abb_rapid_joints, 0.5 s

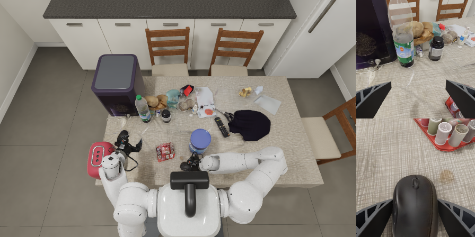R joints -25 -40 -34 -116 52 22 -8, 229 -35 21, 12 53 -84, 98 -21 0, 58. L joints 116 -82 -125 -135 8 50 -57, 361 301 229, 78 -24 -57, -29 -96 1, 90. Camera -7 39 1246, 44 -1 -90, 0 -100 0
T_ROB_R: MoveAbsJ [-25.3,-39.8,-34.2,-116.1,51.7,21.8,-7.8], vmax, fine, tool0;
T_ROB_R: g_MoveTo 58.0;
T_ROB_L: MoveAbsJ [115.5,-82.3,-125.1,-134.7,8.5,49.7,-56.9], vmax, fine, tool0;
T_ROB_L: g_MoveTo 89.8;

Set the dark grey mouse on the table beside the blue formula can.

T_ROB_R: MoveAbsJ [-25.6,-40.0,-34.3,-115.7,51.6,21.5,-7.8], vmax, fine, tool0;
T_ROB_R: g_MoveTo 89.4;
T_ROB_L: MoveAbsJ [115.8,-81.3,-124.7,-134.2,8.5,49.1,-57.6], vmax, fine, tool0;
